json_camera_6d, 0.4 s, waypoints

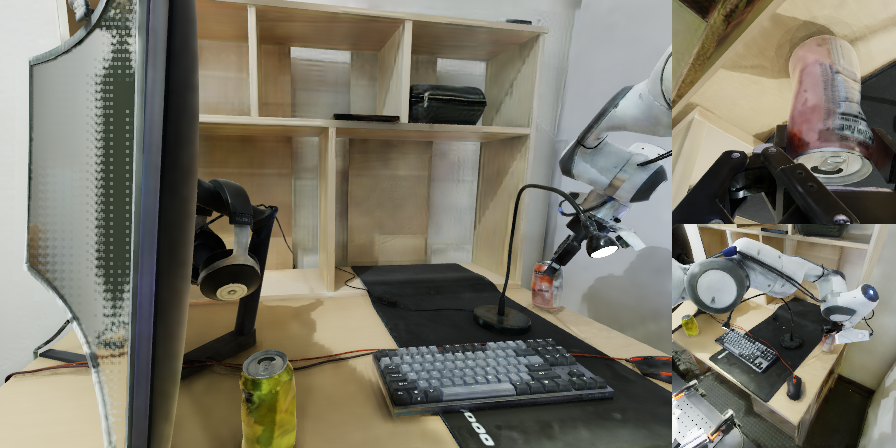R 564 121 853, -40 83 39, -58 10 -81, 63. Camera 351, 1 -99 -15
{"arm": {"position": [0.564, 0.121, 0.853], "rotation": [0.712, 0.550, -0.438, -0.578, 0.104, -0.809], "gripper": 0.063}}

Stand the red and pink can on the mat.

{"arm": {"position": [0.562, 0.127, 0.861], "rotation": [0.697, 0.582, -0.419, -0.578, 0.110, -0.808], "gripper": 0.063}}
